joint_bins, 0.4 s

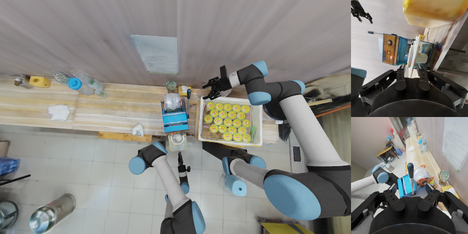R joints -175 -86 99 -96 -39 -69, 462 -32 638, -14 77 -62, 91 -14 -39, 85. L joints -324 -29 118 -90 -63 -100, 10 107 176, 99 16 -2, 1 -19 -98, 35. Camera 215 137 1280, 15 1 -99, 0 -100 -1

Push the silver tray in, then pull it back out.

130 132 124 131 130 119 255 127 130 127 128 129 137 104
